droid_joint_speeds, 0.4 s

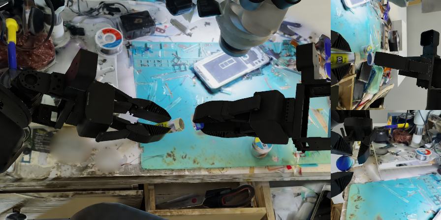R joints -69 -43 64 -77 -151 65 -25, 471 -35 144, 1 83 -55, 13 -55 -83, 29. L joints -13 25 -12 -114 13 33 -61, 458 31 112, 24 -93 -27, -97 -25 0, 19. Camera 0 10 872, 54 3 -84, 26 -96 14

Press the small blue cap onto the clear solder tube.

[0.01, 0.00, 0.00, -0.01, 0.00, -0.01, 0.00, 1.00, 0.00, 0.00, 0.00, 0.00, 0.00, 0.00, 0.00, 1.00]
